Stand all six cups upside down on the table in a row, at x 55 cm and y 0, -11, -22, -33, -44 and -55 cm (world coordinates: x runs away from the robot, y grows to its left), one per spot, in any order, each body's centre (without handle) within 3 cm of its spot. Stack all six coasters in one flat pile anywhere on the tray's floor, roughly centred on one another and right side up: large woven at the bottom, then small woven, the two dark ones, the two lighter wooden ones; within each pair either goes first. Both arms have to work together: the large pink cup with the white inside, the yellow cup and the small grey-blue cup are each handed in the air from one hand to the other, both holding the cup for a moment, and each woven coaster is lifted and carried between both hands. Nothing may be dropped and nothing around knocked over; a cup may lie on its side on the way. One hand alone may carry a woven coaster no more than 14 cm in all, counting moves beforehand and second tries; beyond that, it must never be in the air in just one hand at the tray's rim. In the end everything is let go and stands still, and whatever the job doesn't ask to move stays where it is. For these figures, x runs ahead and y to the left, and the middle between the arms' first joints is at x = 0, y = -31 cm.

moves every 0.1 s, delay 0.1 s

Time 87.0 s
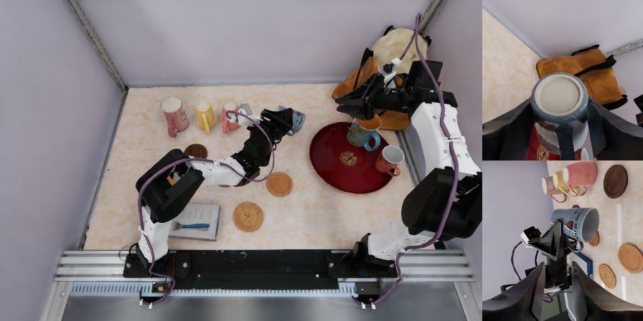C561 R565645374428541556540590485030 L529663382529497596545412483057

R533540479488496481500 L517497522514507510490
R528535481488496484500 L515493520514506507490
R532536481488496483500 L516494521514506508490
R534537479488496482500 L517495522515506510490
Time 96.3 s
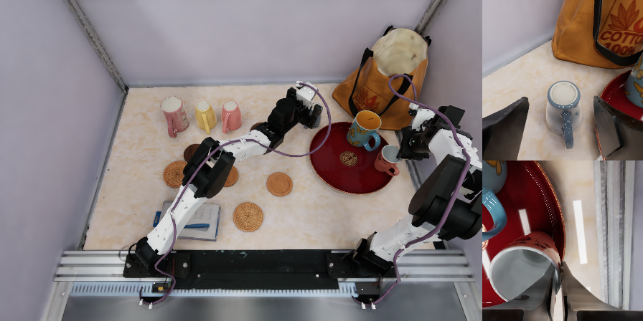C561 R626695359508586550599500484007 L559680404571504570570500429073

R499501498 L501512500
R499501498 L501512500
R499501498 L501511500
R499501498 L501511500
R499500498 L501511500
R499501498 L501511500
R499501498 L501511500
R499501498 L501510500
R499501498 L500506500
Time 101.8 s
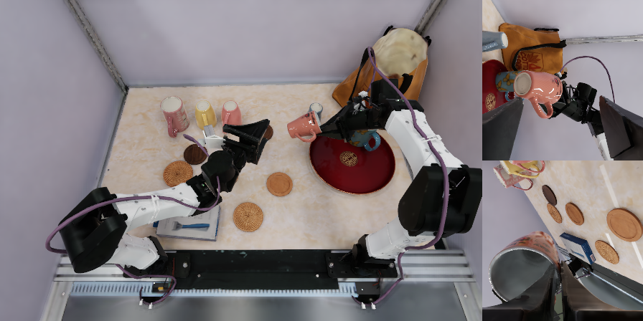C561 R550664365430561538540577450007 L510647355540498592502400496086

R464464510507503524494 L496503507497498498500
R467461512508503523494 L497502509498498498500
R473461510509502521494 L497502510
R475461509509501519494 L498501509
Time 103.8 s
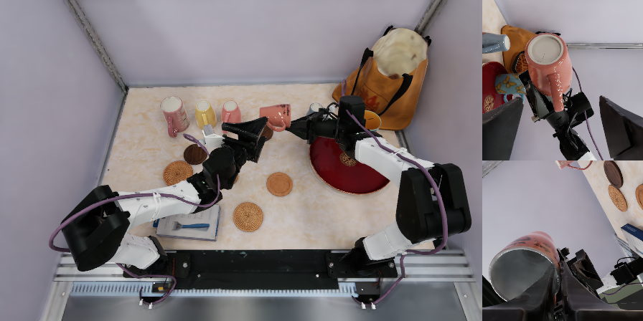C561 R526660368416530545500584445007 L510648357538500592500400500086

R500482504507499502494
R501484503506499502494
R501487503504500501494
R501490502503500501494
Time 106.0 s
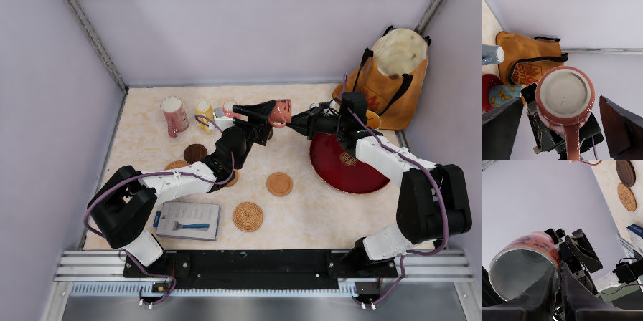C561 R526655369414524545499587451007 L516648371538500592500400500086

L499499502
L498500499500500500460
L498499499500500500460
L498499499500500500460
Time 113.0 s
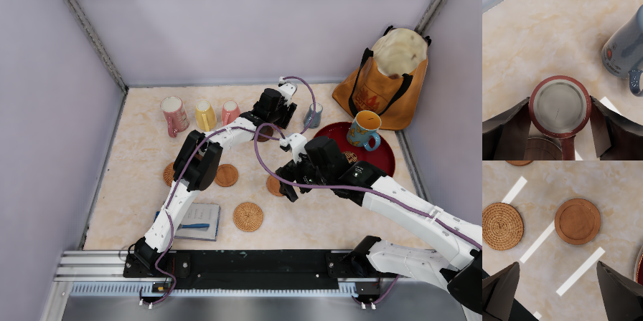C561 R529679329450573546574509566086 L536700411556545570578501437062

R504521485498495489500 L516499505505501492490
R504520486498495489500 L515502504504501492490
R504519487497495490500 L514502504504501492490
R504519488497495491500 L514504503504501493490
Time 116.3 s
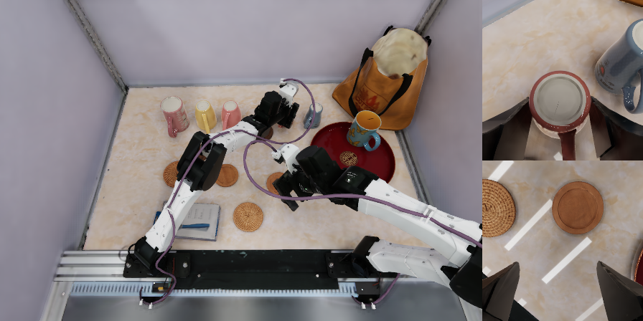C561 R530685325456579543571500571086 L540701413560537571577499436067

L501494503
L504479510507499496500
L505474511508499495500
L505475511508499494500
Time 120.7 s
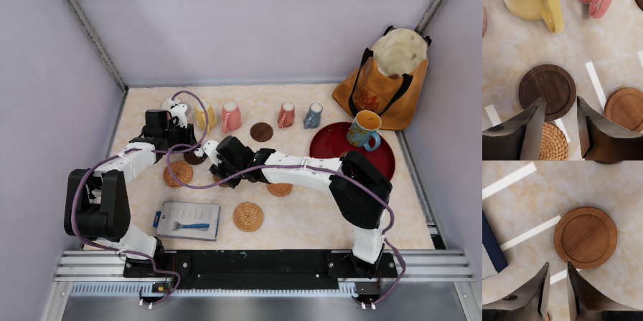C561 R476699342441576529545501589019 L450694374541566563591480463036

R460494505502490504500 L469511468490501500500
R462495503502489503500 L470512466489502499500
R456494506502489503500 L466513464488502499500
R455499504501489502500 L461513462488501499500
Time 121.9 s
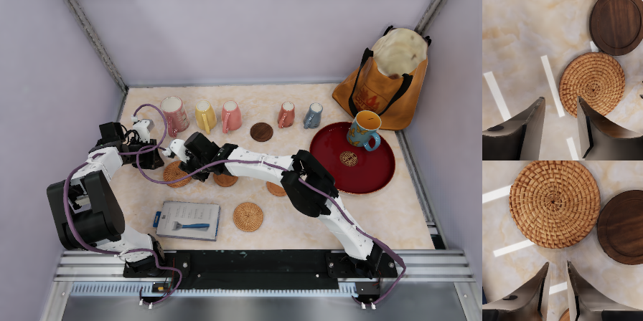C561 R450706349434572522532500595019 L421700360534577554594477473036

R489494495500496501500 L506511485495502496500
R489495495500496501500 L506513484495502496500
R491495494500496501500 L506514484495502496500
R493495494500496500500 L507516483495502496500
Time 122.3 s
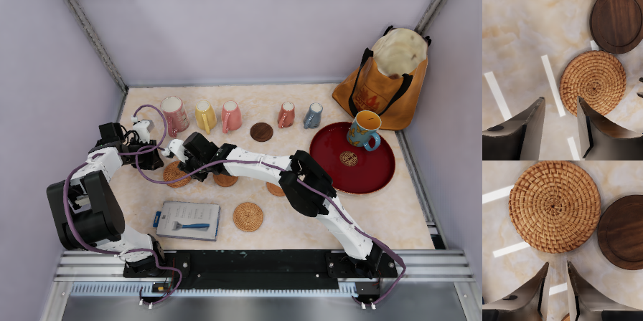C561 R449707350434572522531500595019 L420700360534577554594477473036

R493494494500496500500 L508516484495502496500
R493493494500496501500 L509516485495502496500
R494493494500496501500 L508514486495502496500
R494493494500496501500 L508512487495502496500
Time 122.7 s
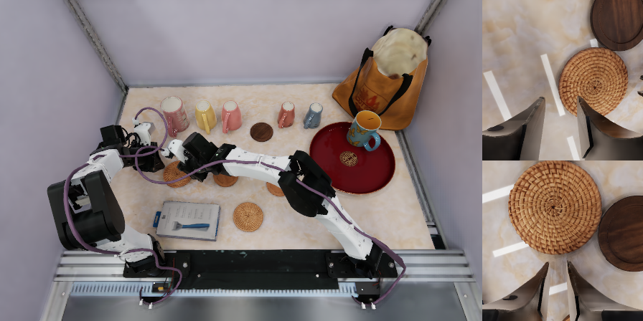C561 R448707350434572522531500595019 L421702359534577553594477473036

R495493494500497501500 L507511487495501496500
R496494496 L508511486495501496500
R499498498 L507511486495501496500
L507511485495501496500
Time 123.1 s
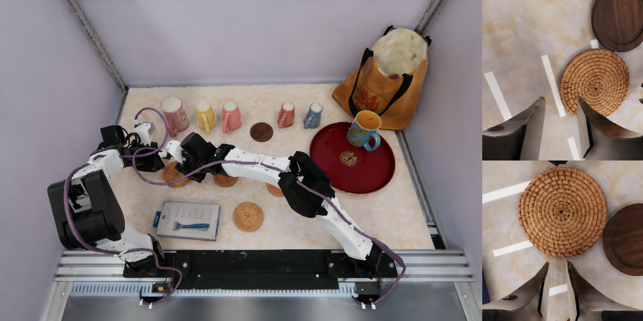C561 R447706348433571520528500596019 L421703359534577554594477473036

L506508487495501496500
R500498502 L506505491496501497500
R500499502 L504503494497501498500
R500499502 L502502496
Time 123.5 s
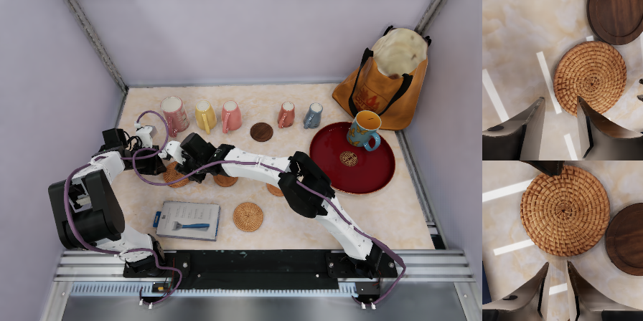C561 R447706348433571519528500596019 L422704357537578551593474473036

L501501497
L500501498
hold
hold
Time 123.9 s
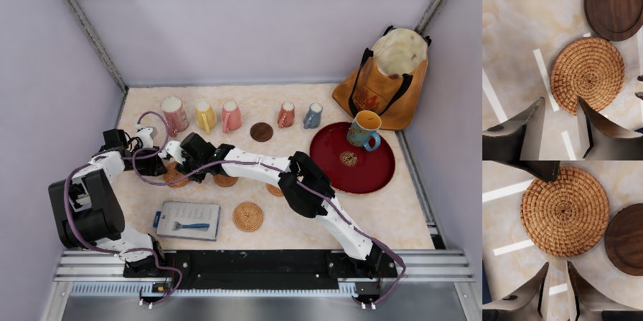C561 R447706348433571519528500596019 L423705356538578549592472473036

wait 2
R502499504 L502501504
R503498506 L505501507
R503502506 L505506507
R502506504 L503508508
R502506504 L501506508
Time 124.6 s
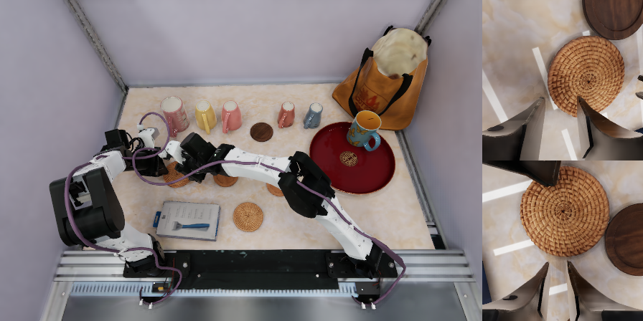C561 R447706348433571519528500596019 L424706356539579548592472472036

R502509503 L500507506502498501500
R501512503 L500507506502498501500
R501513502 L500506505502498501500
R502515501 L499506505
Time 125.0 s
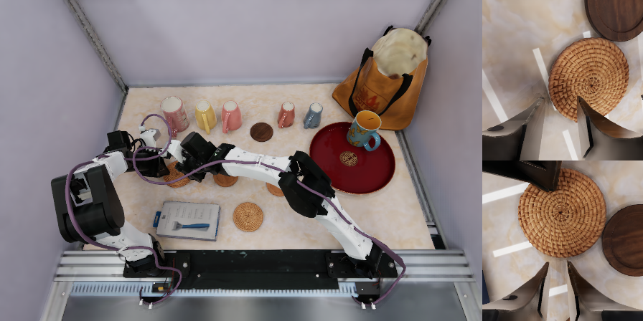C561 R447705349432571520528500596019 L424709356539579548592472472036

R503517501 L499505505
R504518500 L499505506
R504519500 L499505505
R505520500 L500506504
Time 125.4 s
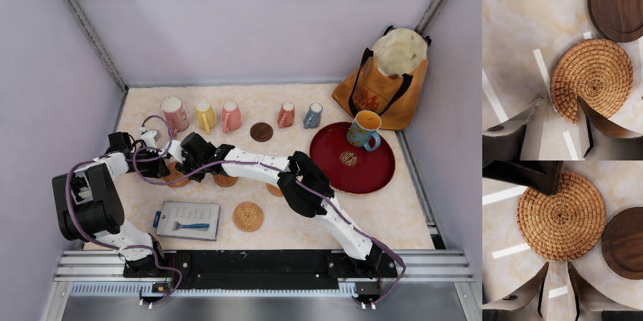C561 R446706349432570520528500596019 L424710356539578549592473471036

R505520500 L500508503
R505518499 L500508502
R505516499 L500508501
R505515499 L500508499
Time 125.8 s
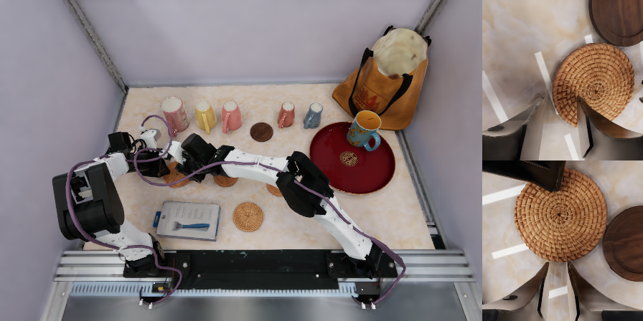C561 R446708349432570520528500596019 L424710358539577551592473471036

R505514499 L500508499
R505514499 L501508499498498500500
R505513499 L501508499498498500500
R503508500 L500508499498498500500
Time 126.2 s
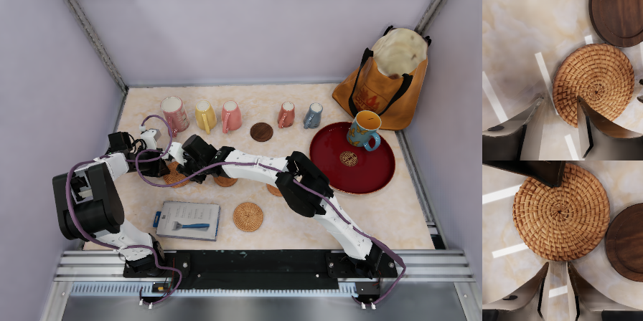C561 R447710349432571520528500596019 L424710358539577551592473471036

R501503500 L500508498498498500500
L500508498498498501500
L501508498498498500500
L501508498498498500500
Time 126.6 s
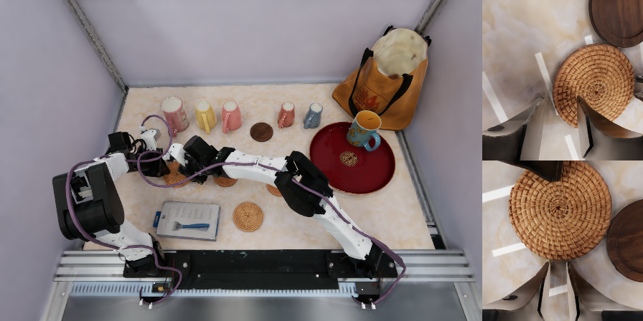C561 R447711349432571520528500596019 L424710358539577551592473471036

L501508498498498500500
R500499500 L501507500498498500500
R499497501 L501505502498498500500
R494497503 L501506502498498500500
R489496504 L501506502498498500500
R484496505 L501506502498498500500
R484497504 L501506502498498500500
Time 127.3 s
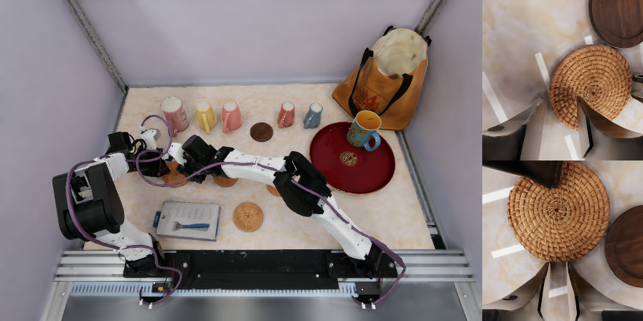C561 R445711350432570520528500596019 L424710358539577551592473471036

R489497503 L501506502498498500500
R491498502 L502505500497498500500
R492498501 L503504498494499493500
R492498501 L504503497492499486500
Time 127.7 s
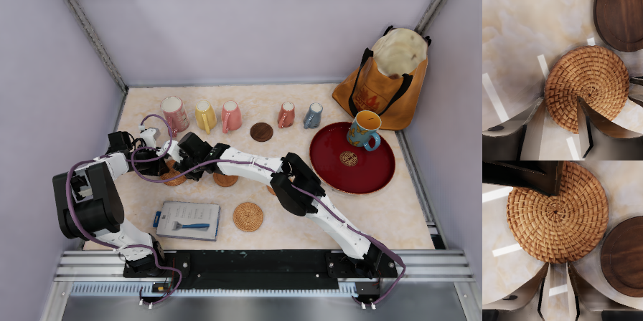C561 R443711352433572519528500596019 L423710359537577552592475471036

R491497501 L504502496490499480500
R500500500 L500500500500500500500
R500500500 L500500500500500500500
L501501499501500504500
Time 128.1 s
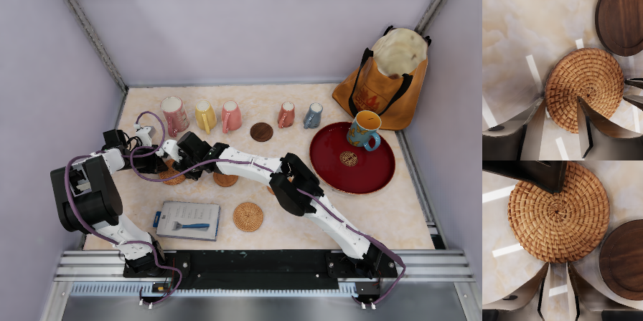C561 R442711352433571519528500596019 L422710361543575551590466473035

L501501498
L501501498
L501501498
L501501498
L501501498
L501501498
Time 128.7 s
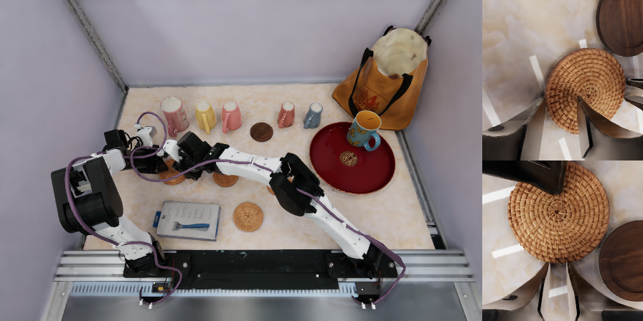C561 R442711353432571520528500596019 L422710361541575552591469473035

L501501498
L501501498
L501501498
L501501498
L501501498
L501501498
L501501498
R501500497500500498500 L505504493498500503500
R500500495500501497500 L509507489496499506500
R499500495 L509505489494500499500
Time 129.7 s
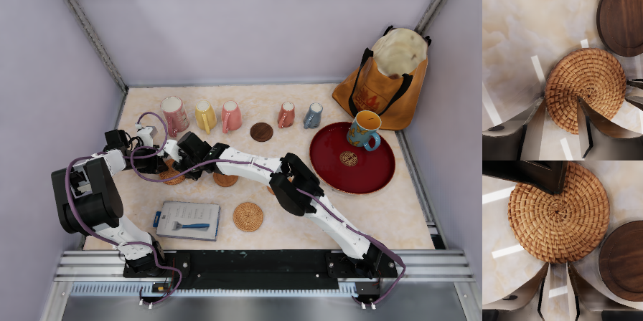C561 R442711353432571520528500596019 L422710361540575552591470472035

R499500496 L508504489492500489500
R498499496 L508501489490500480500
R498499496 L508500490489500474500
R497498496 L509499490488501471500
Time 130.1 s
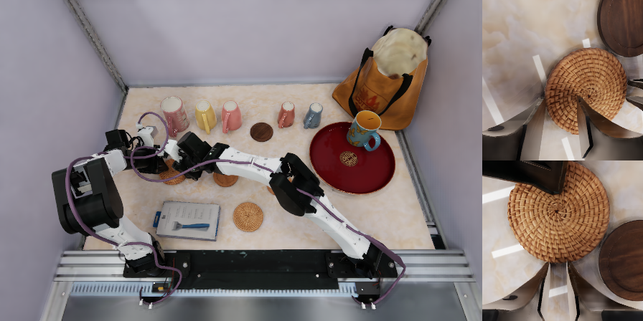C561 R442711353433571520528500596019 L422710361541575551591469473036

R497498496 L510499489487502471500
R497497496 L510499488487502471500
R496497496 L509499488488503471500
R496497496 L510499488489503474500
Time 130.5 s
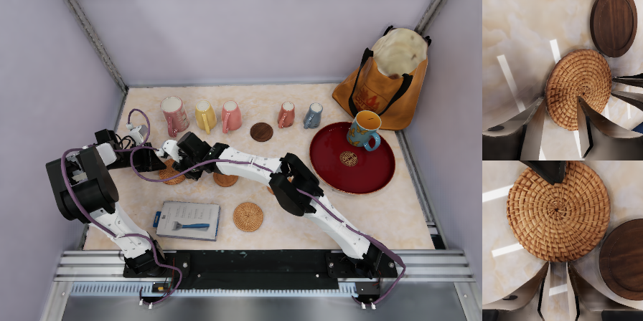C561 R443711353433572520528500596019 L421709361558567547581446477036

R496497496 L510499488490503477500
R497497497 L510499488491503480500
R497497498 L510499488491503482500
R499498499 L512497488491502481500
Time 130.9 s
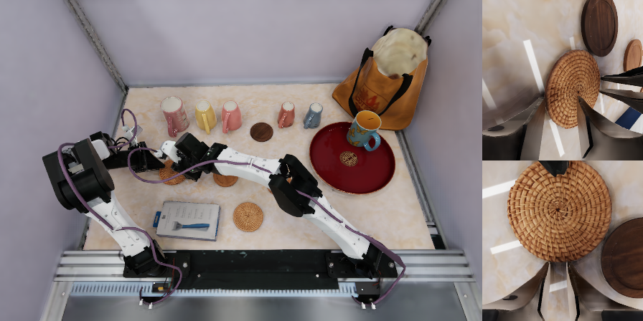C561 R443711352435574520529499596019 L420708362570557544570431479036

R501499499 L514494487490502481500
R503500498 L517491486490502481500
R505501498 L520488485489502479500
R505501498 L522482485490501481500
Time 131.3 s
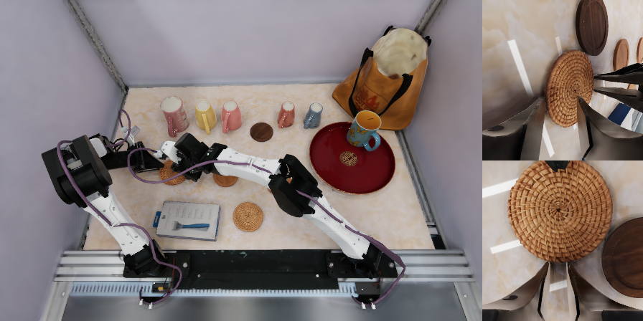C561 R443711352435573520529499596019 L420708362575551542563425480036

R505501498 L523475484490501481500
R504501498 L525469484490500482500
R504501498 L528463485490500481500
R503502499 L531457485490500481500
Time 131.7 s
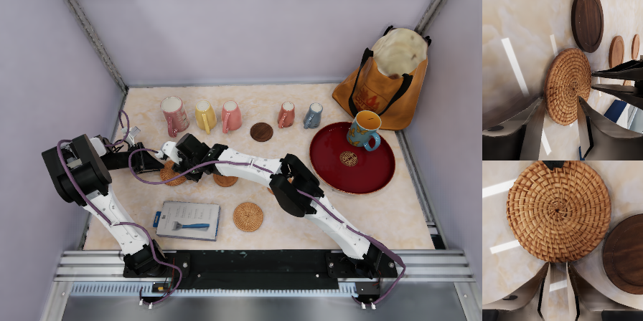C561 R444711351436574520529499596019 L421707360577549540560423480036

R503502499 L533453486490500480500
R502501500 L533454487491499480500
L531461488492499483492
L528470489492499485492
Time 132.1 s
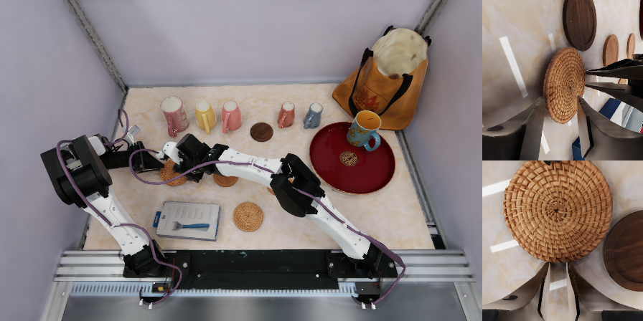C561 R444711351436574520529499596019 L422704360578549539560422480036

R501502500 L526477489492499487487
L525482488492500488491
R501502500 L524485488492500489493
R501502501500499503500 L523487488491500488484
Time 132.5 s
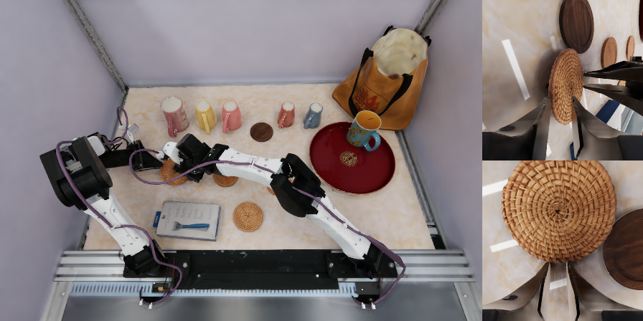C561 R445711351436574520529499596019 L422703360577550541561423479024

R501502501500499503500 L522489488491500488485
R500502500500499503500 L521489488491501488489
R500502500500499503500 L522489486490501487492
R500502501500499503500 L523489485490501487492
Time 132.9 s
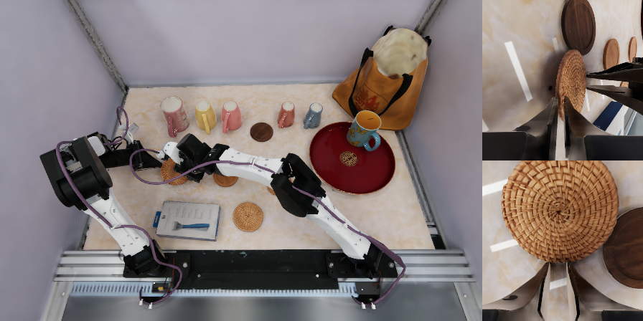C561 R445711351436574520529499596019 L421703361576550542562424478005

R499502501500499503500 L523489485489501487500
R499502501500499503500 L523489485489501487500
R499502501500499503500 L523489485489501487500
R499502500500499503500 L523489485489501487500
R499502501500499503500 L523489485489501487500
R499502501500499503500 L523489485489501487500
R499502501500499503500 L523489485489501487500
R499502501500499503500 L523489485489501487500
R499502500500499503500 L523489485489501487500
R499502501500499503500 L523489485489501487500
R499502501500499503500 L523489485489501487500
R499502500500499503500 L523489485489501487500
R499502501500499503500 L523489485489501487514
R499502501500499503500 L523489485489501487510
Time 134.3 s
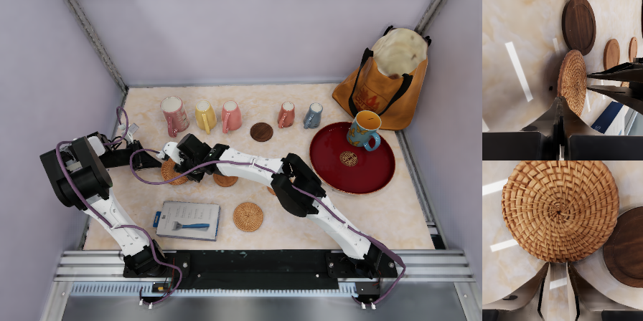C561 R445711351437575520529499596019 L421703361576550542562424478000

R499502501500499503500 L523489485489501487509
R499502500500499503500 L521489486490500488500
R499502500500499503500 L521489486490500488500
R499502500500499503500 L521489486490500488500
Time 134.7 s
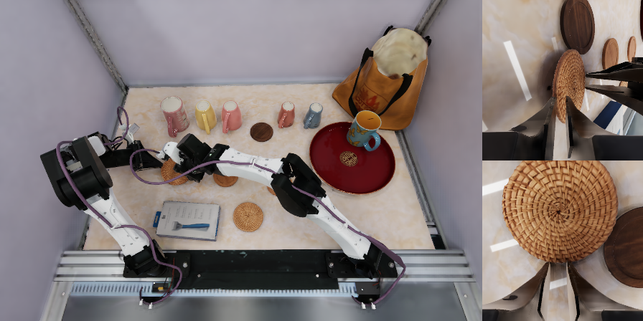C561 R445711351436574520529499596019 L422703361576549541561424478011

R499502501500499503500 L521489486490500488504
R499502501500499503500 L521489486490500488500
R499502501500499503500 L521489486490500488500
R499502501500499503500 L520489487491501488500
R499502500500499503500 L520489487491501488500
